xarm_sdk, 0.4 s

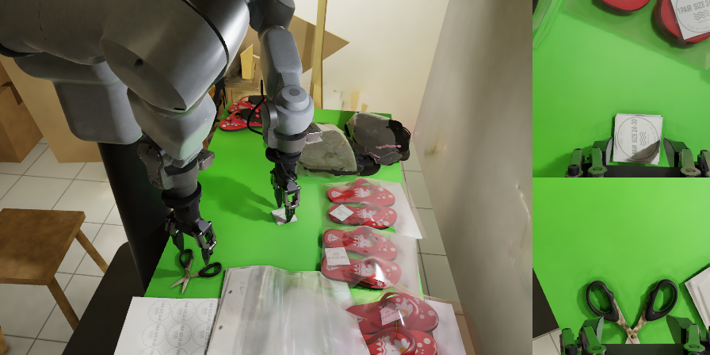R 182 -186 47, 0 0 -100, 93 -36 0, 66. L 356 4 19, 0 0 -100, 50 -87 0, 56. Camera 417 -737 748, -11 76 -64, 99 14 0
right.set_servo_cartesian([181.9, -185.9, 47.3, -180.0, 0.2, 68.6])
right.set_gripper_position(626)
left.set_servo_cartesian([356.1, 4.0, 18.7, 179.8, -0.1, 30.0])
left.set_gripper_position(530)

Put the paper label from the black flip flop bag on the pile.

right.set_servo_cartesian([181.8, -185.8, 47.3, -180.0, 0.2, 68.6])
right.set_gripper_position(632)
left.set_servo_cartesian([356.5, 9.8, 35.5, 179.8, -0.1, 29.7])
left.set_gripper_position(544)
